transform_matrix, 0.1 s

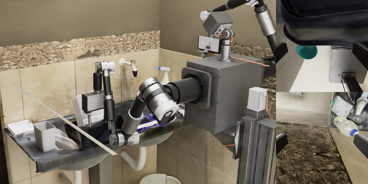R 416 -375 371, 6 -4 -100, 99 13 5, 82. L 470 385 159, 6 1 -100, 3 -100 0, 82. Camera -946 1201 839, 76 -58 -30, -60 -80 0
right matrix: -0.123 0.991 0.056 0.416 0.991 0.125 -0.043 -0.375 -0.049 0.050 -0.998 0.371; gripper: 0.082
left matrix: 0.998 0.026 0.065 0.470 0.026 -1.000 0.005 0.385 0.065 -0.004 -0.998 0.159; gripper: 0.082

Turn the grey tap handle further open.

right matrix: -0.293 0.946 0.141 0.463 0.948 0.306 -0.083 -0.339 -0.122 0.110 -0.986 0.375; gripper: 0.074
left matrix: 0.991 0.008 0.133 0.473 0.009 -1.000 -0.001 0.327 0.133 0.003 -0.991 0.178
